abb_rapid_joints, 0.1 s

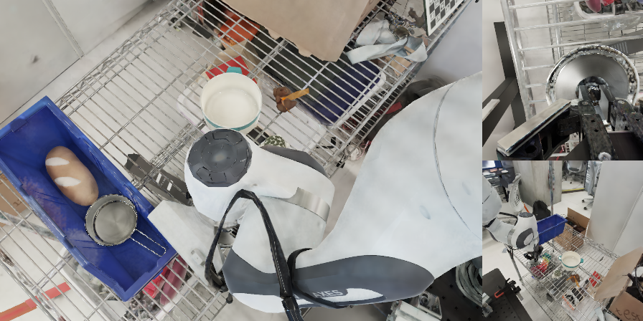R joints 21 41 2 -115 -3 157 117, 543 239 16, 1 0 -100, 100 -1 1, 16. Camera 417 325 748, 25 -24 -94, -70 -71 0
MoveAbsJ [21.5,41.3,2.2,-115.2,-3.1,156.6,116.6], vmax, fine, tool0;
g_MoveTo 16.4;

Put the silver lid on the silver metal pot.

MoveAbsJ [14.4,31.1,8.2,-118.8,1.3,151.0,110.6], vmax, fine, tool0;
g_MoveTo 0.0;
